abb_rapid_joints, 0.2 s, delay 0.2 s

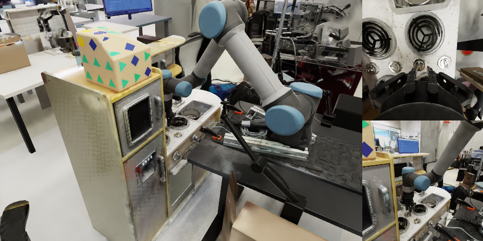R joints -187 -41 101 -149 -90 87, 632 61 125, 0 0 -100, -100 6 0, 29. Camera -86 940 869, 48 -69 -54, -82 -57 0
MoveAbsJ [-186.7,-41.3,100.6,-149.5,-89.8,86.9], vmax, fine, tool0;
g_MoveTo 29.5;

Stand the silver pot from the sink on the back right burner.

MoveAbsJ [-186.4,-44.2,103.5,-149.3,-89.8,87.1], vmax, fine, tool0;
g_MoveTo 29.6;
